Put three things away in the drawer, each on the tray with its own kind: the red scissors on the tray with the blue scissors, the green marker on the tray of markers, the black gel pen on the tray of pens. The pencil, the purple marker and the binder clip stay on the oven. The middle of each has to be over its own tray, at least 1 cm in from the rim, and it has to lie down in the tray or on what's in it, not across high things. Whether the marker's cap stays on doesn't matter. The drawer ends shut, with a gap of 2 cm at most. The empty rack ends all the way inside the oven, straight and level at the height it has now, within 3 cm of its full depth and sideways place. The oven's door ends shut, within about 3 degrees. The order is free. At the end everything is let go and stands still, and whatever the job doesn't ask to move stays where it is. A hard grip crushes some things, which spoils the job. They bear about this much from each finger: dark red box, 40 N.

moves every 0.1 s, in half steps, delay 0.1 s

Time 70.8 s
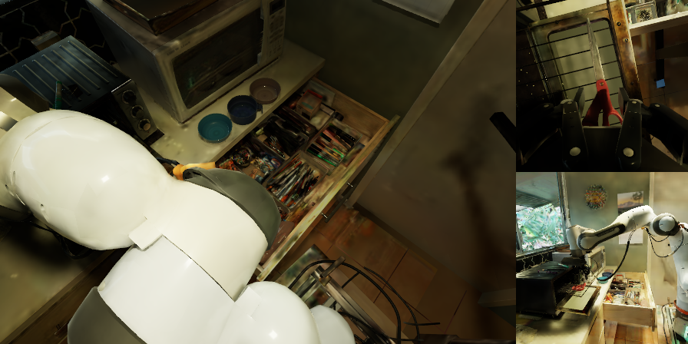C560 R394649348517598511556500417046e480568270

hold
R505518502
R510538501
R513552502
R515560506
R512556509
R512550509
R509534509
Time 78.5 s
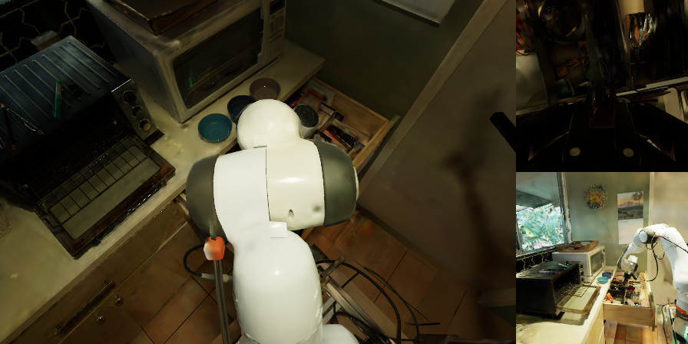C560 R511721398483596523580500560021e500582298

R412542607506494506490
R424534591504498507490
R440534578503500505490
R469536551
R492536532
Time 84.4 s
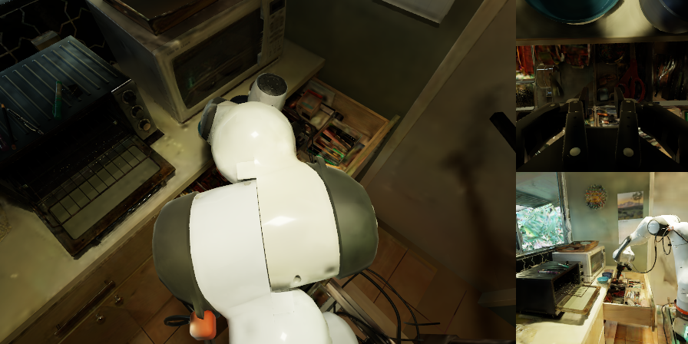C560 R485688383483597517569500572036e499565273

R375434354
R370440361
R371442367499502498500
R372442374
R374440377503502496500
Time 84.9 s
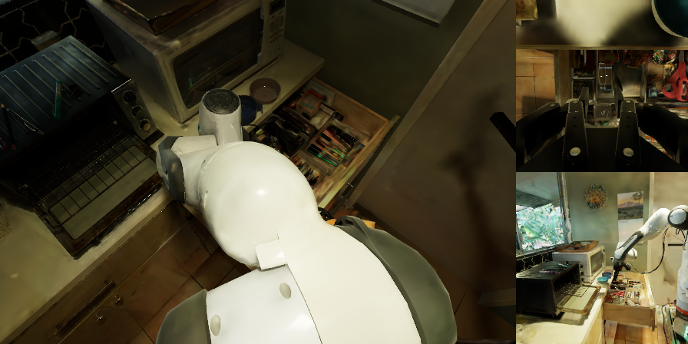C560 R459679358482597514567502574036e506558253

R375440379
R375440379
R377440383503504496500
R376440385
R374446407507504501500
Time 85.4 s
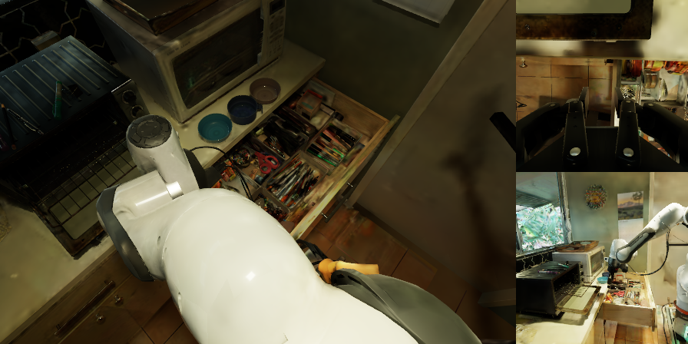C560 R432671333481597513565502576036e509557241

R370452428512504505500
R380468484520504516500
R385480535528506526500
R397494574533506532500
R405510588532506533500
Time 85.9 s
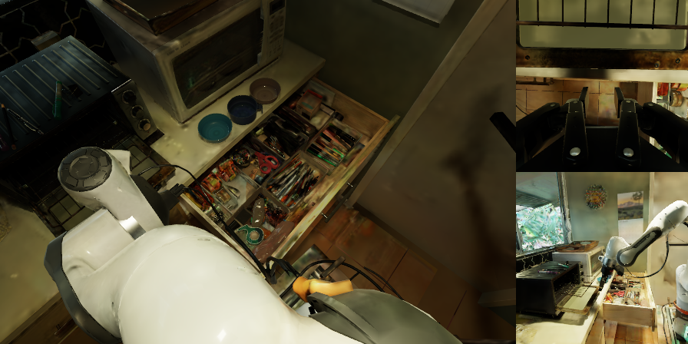C560 R410664327470592524565501576036e507557240

R412516582521506523500
R418514574511504512500
R409504579506504506500
R397492590505504504500
R385492603
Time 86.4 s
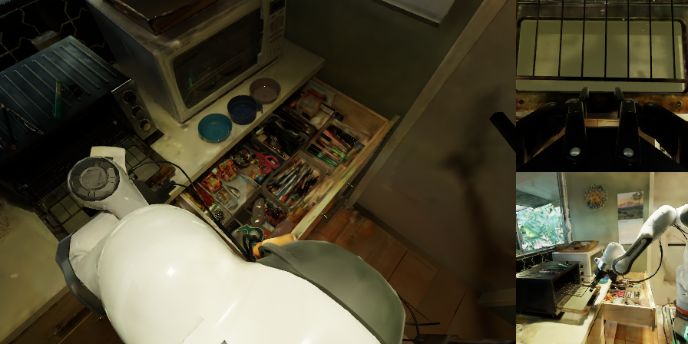C560 R398666337462586533565500576036e497558250

R380496611
R376502615
R376504615
R378506614
R381506612
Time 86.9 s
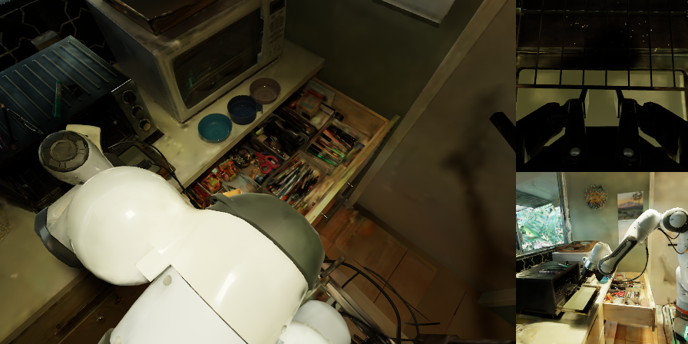C560 R380665353460585534565500576036e485563262

R397506599
R413506586
R439506563
R458504544
R472502529
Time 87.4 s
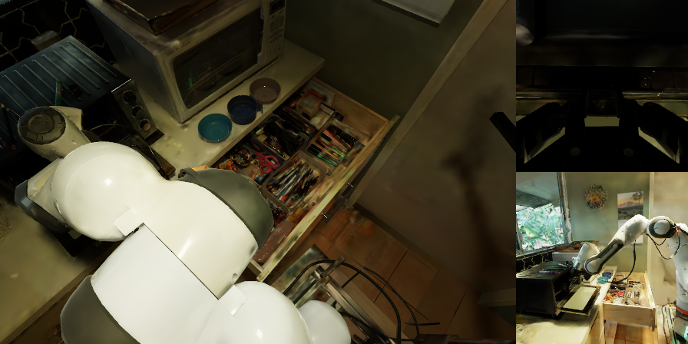C560 R368666364460585533565501576036e477570272

R482502521
R484500518
R486502517
R488502516
R491502512
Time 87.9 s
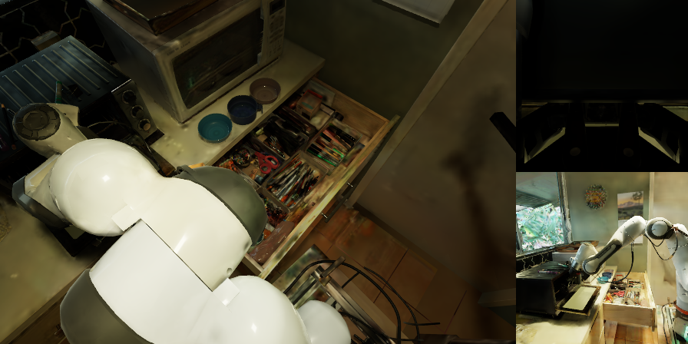C560 R366666366461586534566500575036e475572273

R493502508
R497500504
hold
hold
R503498496
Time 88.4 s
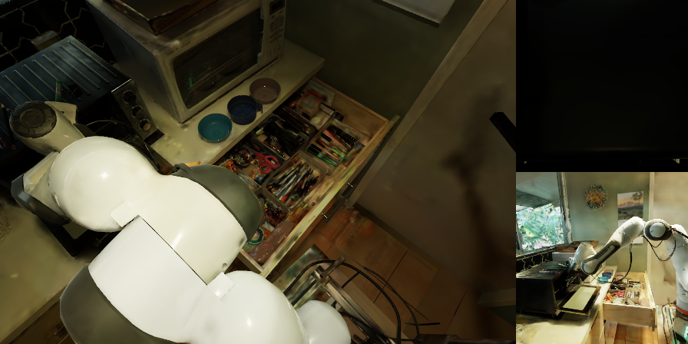C560 R365666367461586534567500574036e474572274

R503498496
R503498496
R503498496
R503498496
R503498496
R504498498
R523498480499500498464
R543498465499500498464
R584500445499500498467
R621498430499500498477
R663496436496498497486
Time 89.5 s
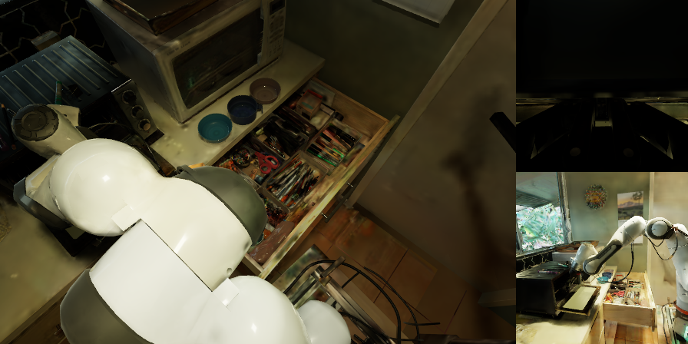C560 R371667363463587533567500574004e478569271

R697494448495498496500
R713492461494496494500
R719492467493496492500
R716496467493494492500
R712496467493494490500
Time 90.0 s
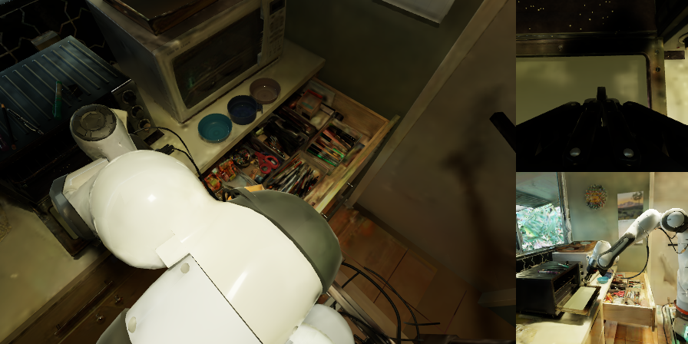C560 R406667359468590529568501574000e492561259

R697516468494494494500
R682534470495494496500
R624574473501494502500
R573608479507494508500
R520614496512494509500
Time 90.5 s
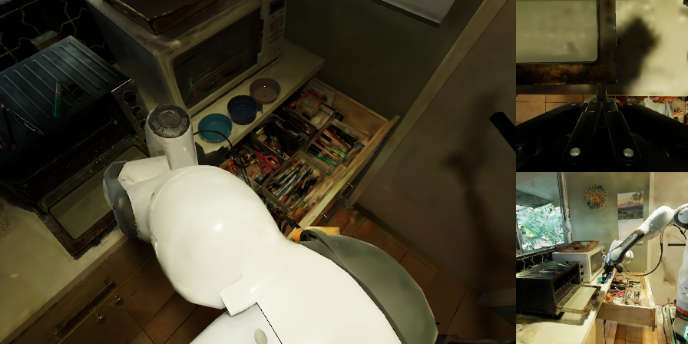C560 R435675355469592525567503574000e500558252

R491616512513496507500
R475582534513498502500
R469550548511498499500
R476502552510498497500
R486466546509500500500
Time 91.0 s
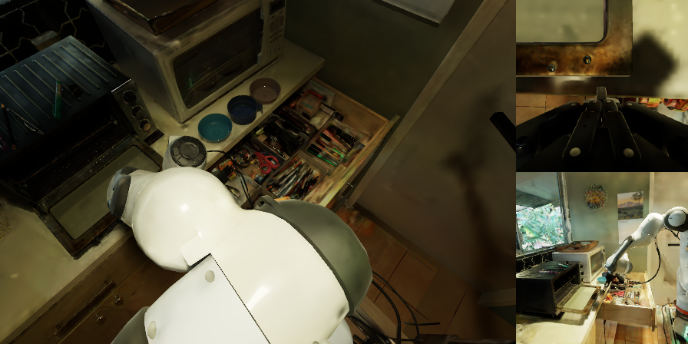C560 R431689356465590526565503576000e495560259

R497436536509500500500
R500418525
R489388526
R481360533506504503500
R468346545507504505500
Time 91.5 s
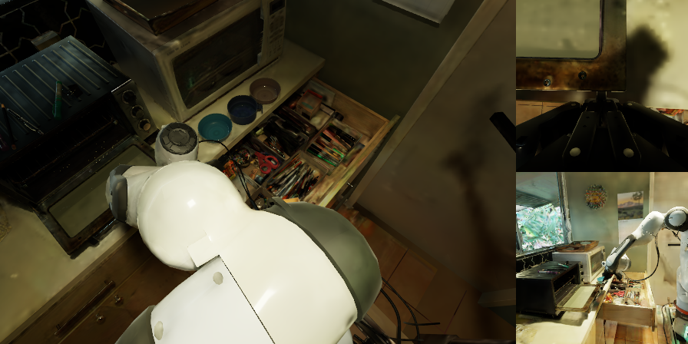C560 R431680358468591526564501577000e497560258

R454342554506504506500
R441354564506502506500
R437372568505502504500
R430394572
R426408577
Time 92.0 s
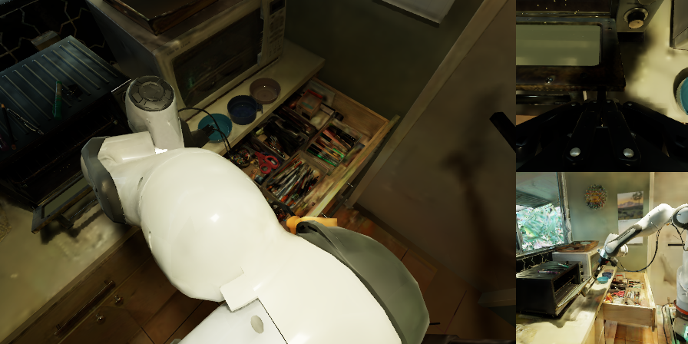C560 R421653366465589529565501576000e500558254

R417428586
R410444594
R417464591
R424478582
R447494561
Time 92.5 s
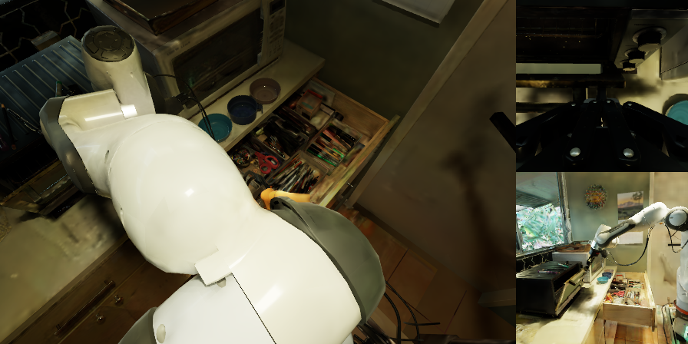C560 R408641378465589529565501576000e495560260

R467502543
R480506527
R489504517
R493502513
R495502512
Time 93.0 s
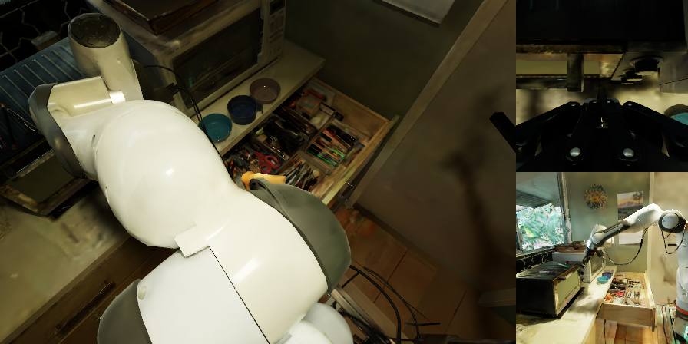C560 R405641382465589529565500576000e491562265

R495504512
R496504509
R498504505
hold
hold
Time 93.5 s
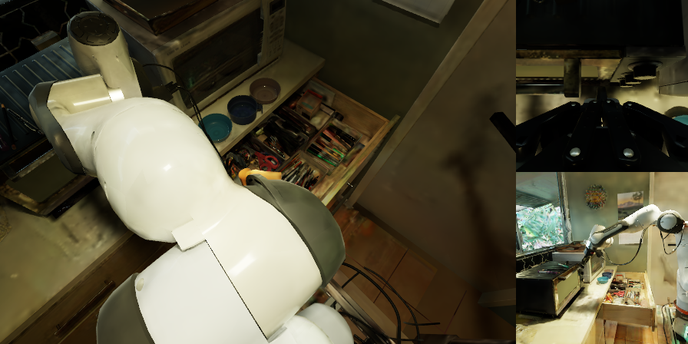C560 R404641383466589529565501576000e490563266

hold
hold
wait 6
R506476494495508496530
R511454492492516493530
R517412486487528489527
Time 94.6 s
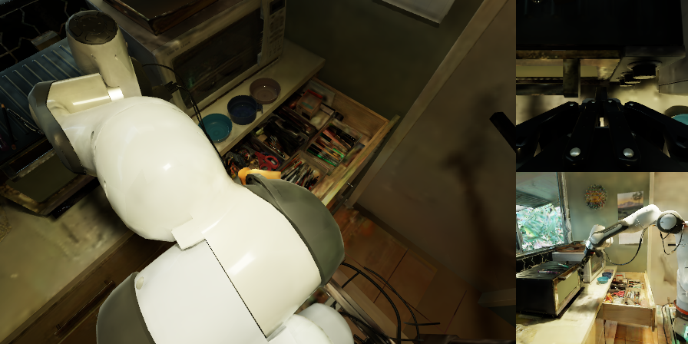C560 R404641383467590529567501574007e490563266

R522378481482538484518
R504356473477548483509
R482350467476554481500
R430398467482546487500
R381450474489536492500
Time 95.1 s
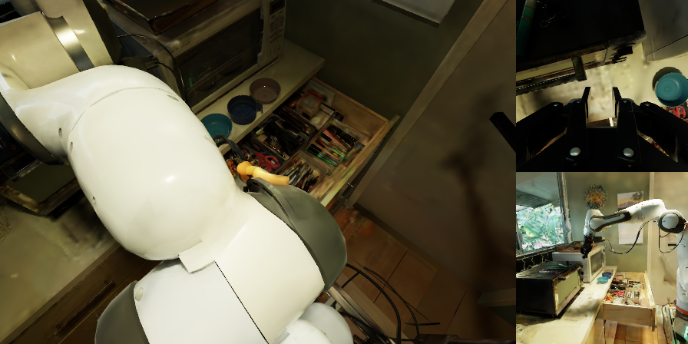C560 R408614376486596522586501551030e488564266

R346500481491528496500
R332526484493524495500
R341532496494520497500
R351528506496516497500
R384524522497510499500
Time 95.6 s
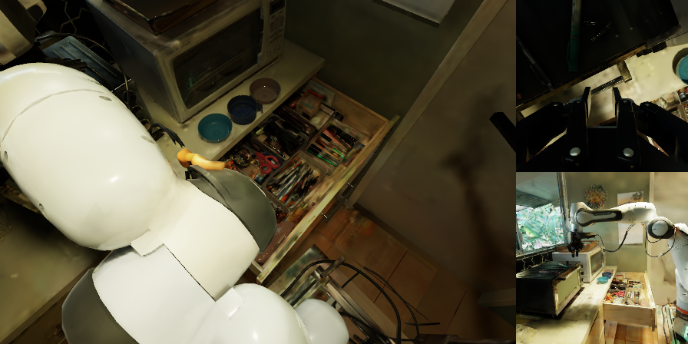C560 R383615369492598519593500537030e474572274

R413524533
R442518532
R461512524
R471506514
R478502505
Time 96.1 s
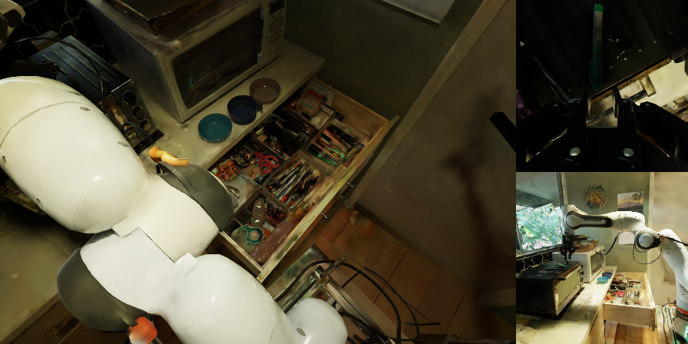C560 R375618374493598519594500533030e464583281

R479502500
R481504499
R483508498
R485508497
R491506496
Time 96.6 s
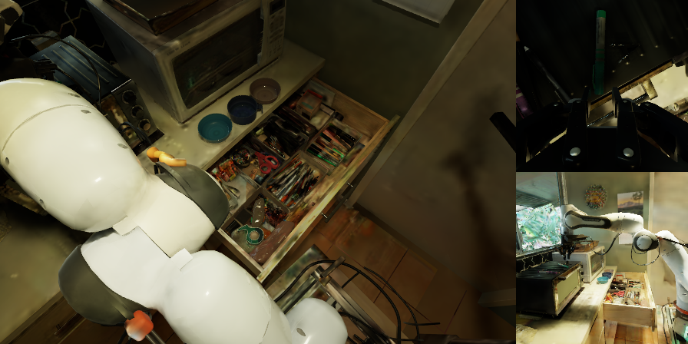C560 R373618374493598519594500534030e462586283

R495502496
hold
R502496499
R504498498
hold
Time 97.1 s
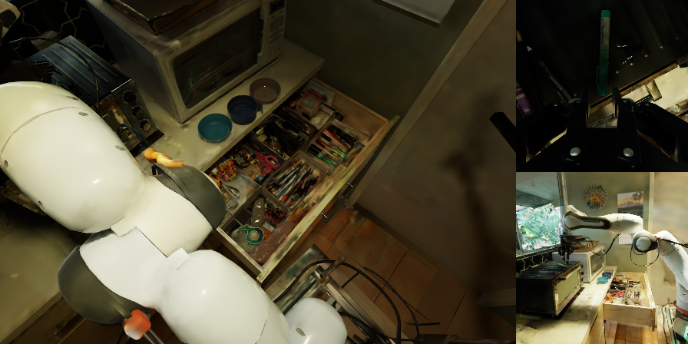C560 R372618374492598520594500534030e461587283

hold
hold
hold
hold
hold
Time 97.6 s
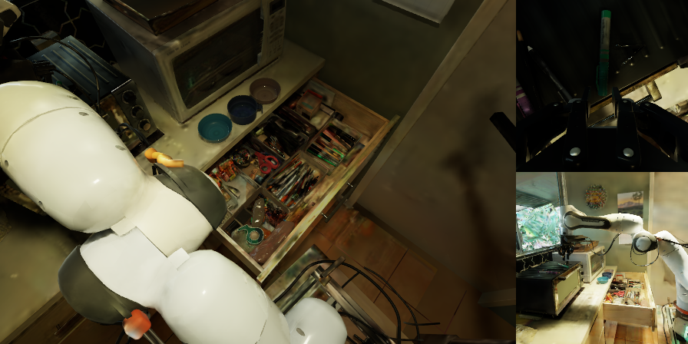C560 R372618374492598519594501535030e462587283

hold
R501524502500500500509
R499546507499500498509
R497562511500500500507
R494566515
R494558515
R497546511
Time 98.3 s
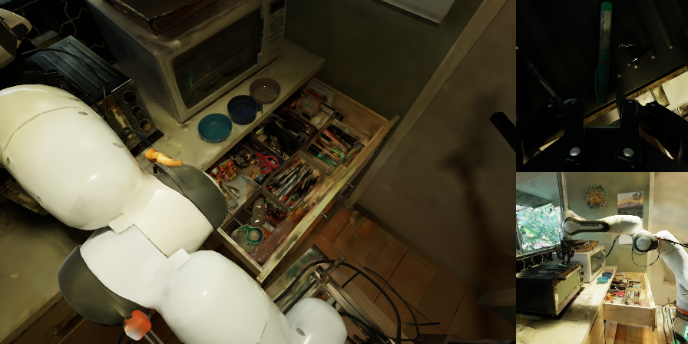C560 R372628375494598518594499535039e462586283

R498526505
R499510503
hold
R498494501
R496494502
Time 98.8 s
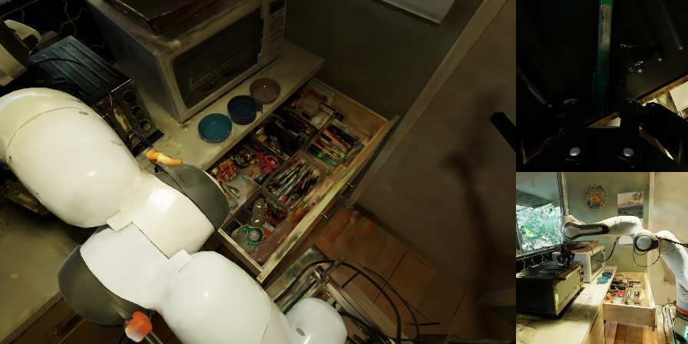C560 R372632376494598518594499535039e463585282

R496498502
hold
hold
hold
hold
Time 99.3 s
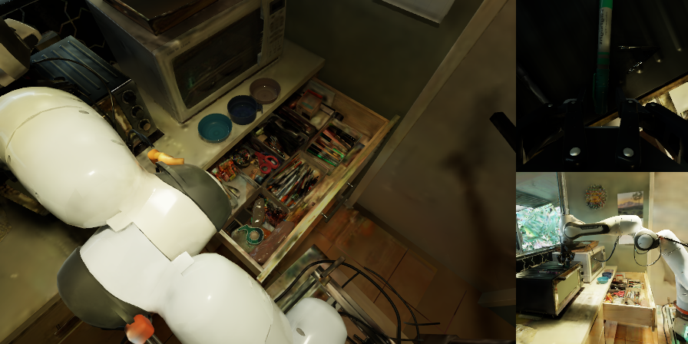C560 R372631376493598519594500535039e463584282

R497498499500502500460
R497498499500502500460
R497498499500502500464
R498498501500502500473
R498498501500502500481
